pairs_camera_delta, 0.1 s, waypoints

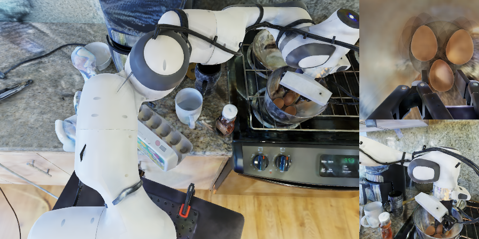R 390 -77 876, 0 46 89, -81 -52 27, 42. Camera 798, 0 -45 -89

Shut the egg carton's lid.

position x=-1 y=-1 z=+0 rotation rx=+0.5 ry=+0.1 rz=+1.0 grip=+1
